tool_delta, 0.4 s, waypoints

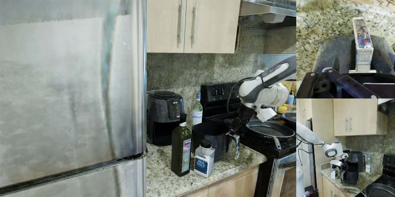R 463 398 851, -17 96 20, -79 -1 -61, 88. Camera 575, 0 24 97, 100 0 0

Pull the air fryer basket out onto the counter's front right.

R513508428501502501499
